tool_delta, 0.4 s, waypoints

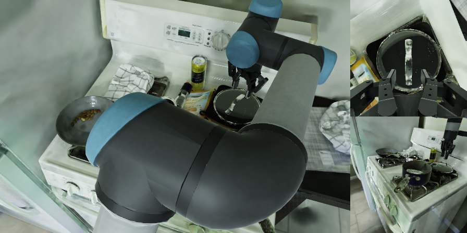R 219 626 585, 0 100 -1, 67 -1 -74, 44. Camera 778, 0 80 60, 100 0 0

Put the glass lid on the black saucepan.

R500500537500500500501
